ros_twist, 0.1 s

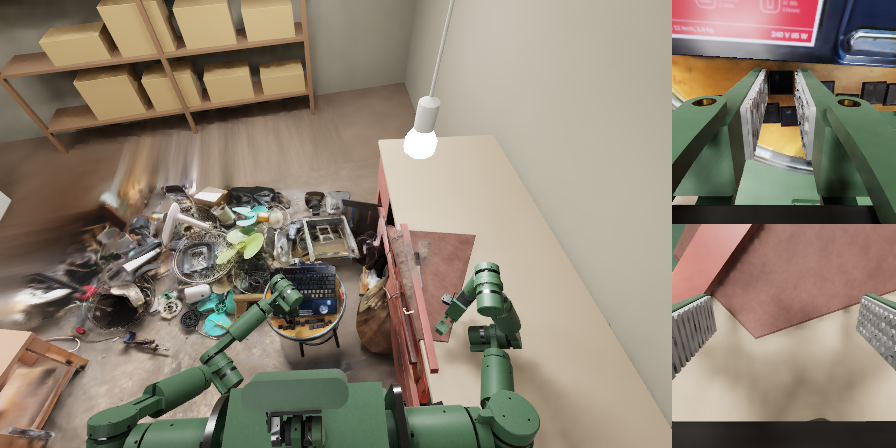R 320 -428 301, 1 3 -100, 66 -75 -1, 85. L 468 136 21, 0 1 -100, 5 -100 -1, 19. Camera -52 -70 1307, 63 -1 -78, -4 -100 -2

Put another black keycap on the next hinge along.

right_twist: {linear: {x: 0.000, y: 0.000, z: 0.000}, angular: {x: 0.00, y: 0.00, z: 0.00}}
right_gripper: {position: 0.085}
left_twist: {linear: {x: -0.002, y: 0.000, z: -0.017}, angular: {x: 0.00, y: 0.00, z: 0.00}}
left_gripper: {position: 0.020}
